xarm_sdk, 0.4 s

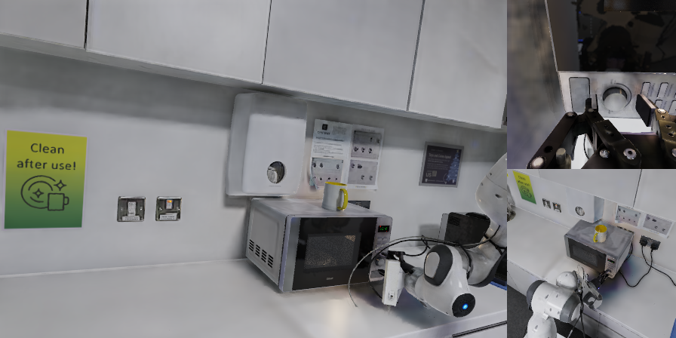R 628 -53 90, 96 -27 -8, 7 -2 100, 54. Camera -123 937 480, 87 -49 -9, -48 -87 11
arm.set_servo_cartesian([627.9, -53.4, 90.1, 94.4, -0.1, 74.6])
arm.set_gripper_position(520)

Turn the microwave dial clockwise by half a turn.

arm.set_servo_cartesian([629.2, -56.2, 88.8, 93.8, 0.0, 74.4])
arm.set_gripper_position(518)
